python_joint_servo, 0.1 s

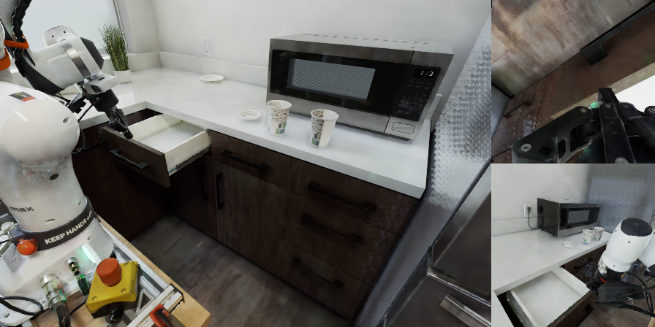R joints 12 -4 37 -152 -32 147 110, 306 287 16, 26 -19 -95, 55 83 -2, 0. Camera -44 -509 405, 66 51 -55, 62 -78 2
arm.servo_j([0.215, -0.068, 0.650, -2.659, -0.554, 2.561, 1.919])
arm.gripper.move(0.000)

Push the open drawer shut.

arm.servo_j([0.248, 0.093, 0.693, -2.537, -0.712, 2.469, 2.195])
